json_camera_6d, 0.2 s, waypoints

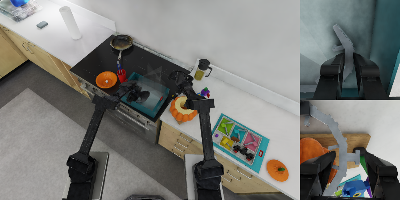R 277 -68 1173, 41 35 84, 66 -75 -2, 51. L -116 3 1230, 0 52 85, -52 73 -45, 14. Camera 1082, 1 -51 -86
{"right": {"position": [0.277, -0.068, 1.173], "rotation": [-0.622, -0.567, 0.541, 0.665, -0.747, -0.018], "gripper": 0.051}, "left": {"position": [-0.116, 0.003, 1.230], "rotation": [0.856, 0.439, -0.272, -0.516, 0.731, -0.446], "gripper": 0.014}}

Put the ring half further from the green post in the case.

{"right": {"position": [0.277, -0.068, 1.173], "rotation": [-0.622, -0.566, 0.541, 0.664, -0.747, -0.018], "gripper": 0.050}, "left": {"position": [-0.117, 0.004, 1.232], "rotation": [0.856, 0.441, -0.271, -0.517, 0.731, -0.445], "gripper": 0.000}}
